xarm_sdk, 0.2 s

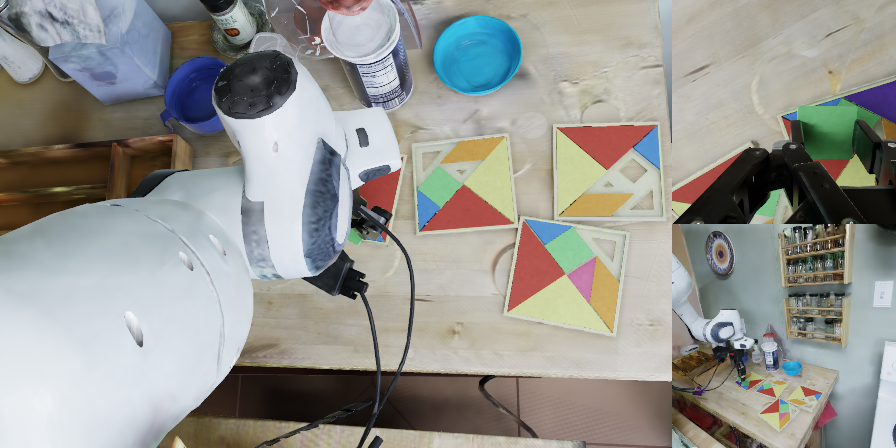R 386 -21 70, -2 -1 -100, 46 89 -2, 41. Camera 144 -205 856, 28 24 -93, 7 -97 -23
arm.set_servo_cartesian([385.9, -21.4, 69.8, -179.1, -0.5, 152.7])
arm.set_gripper_position(398)

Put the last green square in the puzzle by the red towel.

arm.set_servo_cartesian([404.6, -59.6, 68.7, -180.0, -0.1, 149.8])
arm.set_gripper_position(300)
